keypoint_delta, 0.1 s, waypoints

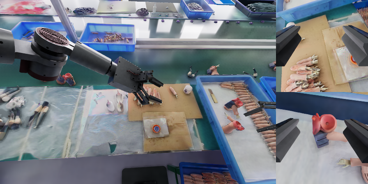R 509 451 144, -65 74 -17, -22 2 97, 59. L 99 364 226, 80 60 0, -15 19 -97, 57. Camera 563, 4 85 53, 100 -4 0

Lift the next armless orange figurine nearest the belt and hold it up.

R510460502494502528506498480 L499500504499501494500499503
